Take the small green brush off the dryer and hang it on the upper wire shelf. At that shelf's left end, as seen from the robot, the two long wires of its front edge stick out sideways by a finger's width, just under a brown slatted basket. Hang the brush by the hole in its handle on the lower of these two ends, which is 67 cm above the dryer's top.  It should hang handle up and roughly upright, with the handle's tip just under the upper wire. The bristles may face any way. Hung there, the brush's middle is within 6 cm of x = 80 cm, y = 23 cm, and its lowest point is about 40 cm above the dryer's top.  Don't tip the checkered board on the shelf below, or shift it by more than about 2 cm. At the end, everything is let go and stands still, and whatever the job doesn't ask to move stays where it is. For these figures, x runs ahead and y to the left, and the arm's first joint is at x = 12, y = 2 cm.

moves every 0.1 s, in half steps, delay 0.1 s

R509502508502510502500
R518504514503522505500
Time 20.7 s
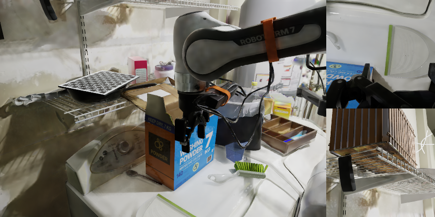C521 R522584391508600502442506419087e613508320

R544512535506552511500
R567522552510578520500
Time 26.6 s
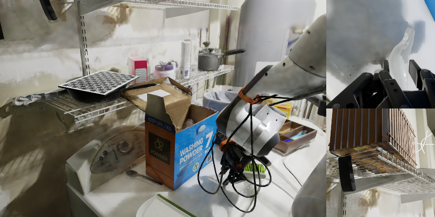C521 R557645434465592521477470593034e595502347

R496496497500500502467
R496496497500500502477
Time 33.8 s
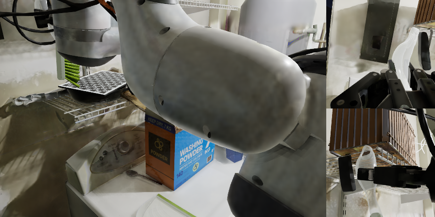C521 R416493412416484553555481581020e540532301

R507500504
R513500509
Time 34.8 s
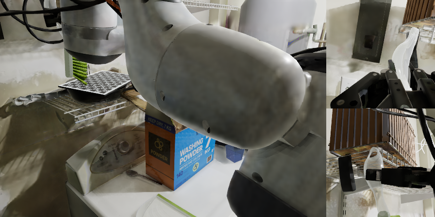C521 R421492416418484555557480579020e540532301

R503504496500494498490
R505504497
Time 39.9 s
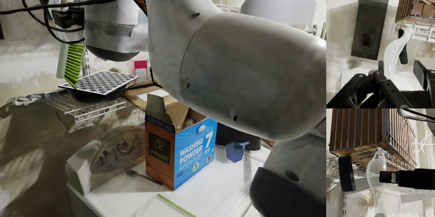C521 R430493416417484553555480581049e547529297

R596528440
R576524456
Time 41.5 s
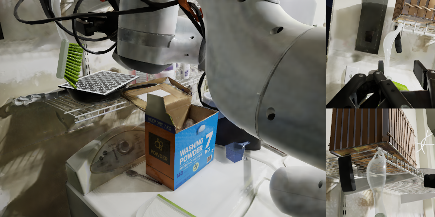C521 R445496406417484553555480581049e560533284

R497500504
R497500504
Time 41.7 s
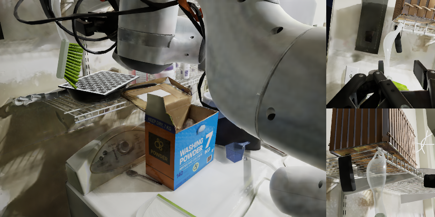C521 R445496406416484553555480581049e560533284

R497500504
R497500504
R497500504
R497500504
R497500504
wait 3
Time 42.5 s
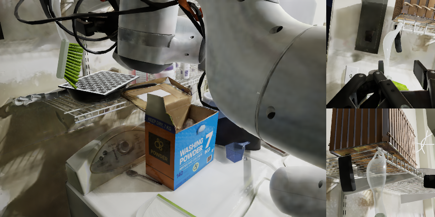C521 R445496406416485553555480581049e560533284

hold
hold
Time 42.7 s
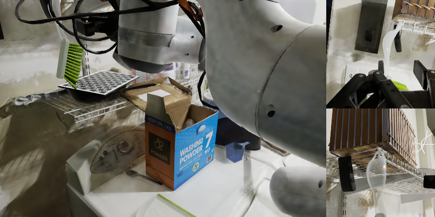C521 R445497407416485553555480581049e560533284

R498496500
R498496500
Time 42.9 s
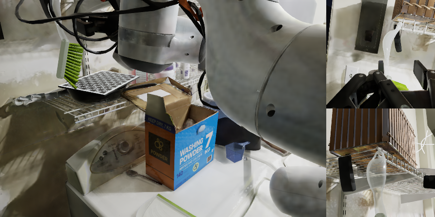C521 R445497407416485553555480581049e560533284

R498498500
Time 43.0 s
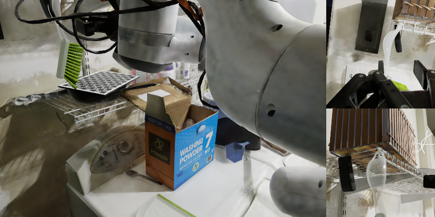C521 R445496407416485553555480581049e560533284

done
